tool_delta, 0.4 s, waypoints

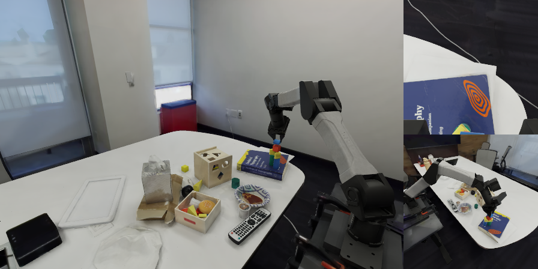R 373 409 976, 38 76 54, 82 0 -57, 27. Camera 602, -1 36 93, 100 2 0

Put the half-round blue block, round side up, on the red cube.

R493499505500500500489
